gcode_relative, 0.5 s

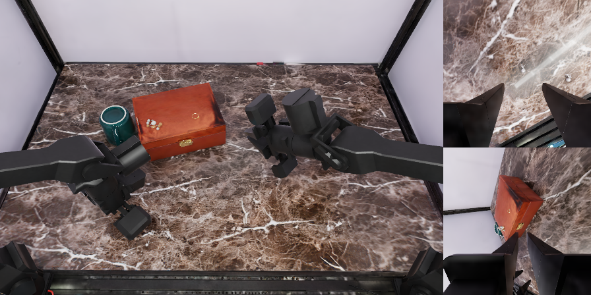R 307 -60 167, 55 62 -56, -37 -42 -83, 11. L 156 237 48, 0 0 -100, -64 -77 0, 52. Camera -121 0 721, 58 1 -82, 2 -100 0

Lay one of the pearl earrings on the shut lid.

T1 G91 G1 X0.0 Y0.0 Z0.0 A0.0 B0.0 C0.0 S11.9
T2 G91 G1 X2.6 Y-2.3 Z-4.7 A0.0 B0.4 C2.2 S46.3
